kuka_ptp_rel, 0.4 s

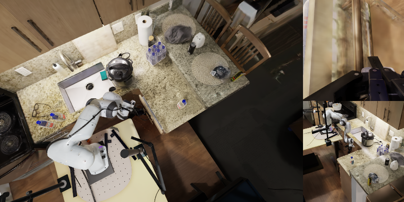R joints -43 94 -9 -78 -86 133 53, 502 176 -94, 64 -53 -56, -68 -4 -74, 0. Camera 412 -154 1458, 13 27 -96, 90 -44 0

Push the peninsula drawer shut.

PTP_REL {A1 -2.26, A2 1.73, A3 0.19, A4 4.68, A5 0.50, A6 -0.04, A7 -3.65}
GRIP(0.4)
